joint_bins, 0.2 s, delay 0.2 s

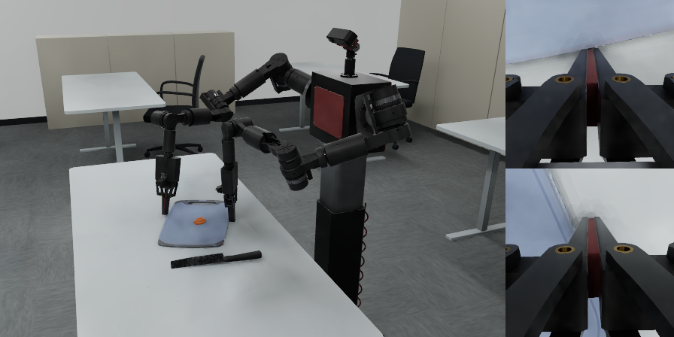R joints -31 78 79 -45 36 85 -21, 650 -127 20, 14 15 -98, 72 -70 0, 0. L joints 13 92 -28 -59 -71 88 -46, 419 16 16, -5 -5 -100, -52 -85 7, 0. Camera 933 1681 854, -32 -88 -34, -94 34 0

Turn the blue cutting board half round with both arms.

130 129 125 127 125 136 135 0 129 124 128 124 128 130 130 0
